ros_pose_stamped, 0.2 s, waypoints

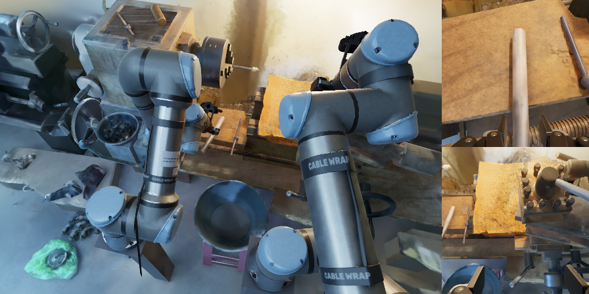R 370 -313 420, 47 -1 -88, 0 -100 2, 88. L 588 116 -136, 42 -7 -91, -18 -98 0, 39. Camera -215 -136 960, 55 13 -83, 24 -97 0
right_pose: {position: {x: 0.3697, y: -0.3130, z: 0.4203}, orientation: {x: 0.970, y: 0.004, z: 0.243, w: 0.009}}
right_gripper: {position: 0.0875}
left_pose: {position: {x: 0.5882, y: 0.1164, z: -0.1362}, orientation: {x: 0.972, y: -0.090, z: 0.216, w: 0.018}}
left_gripper: {position: 0.0391}

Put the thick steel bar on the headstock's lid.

left_pose: {position: {x: 0.6046, y: 0.1135, z: -0.1714}, orientation: {x: 0.972, y: -0.090, z: 0.216, w: 0.018}}
left_gripper: {position: 0.0390}
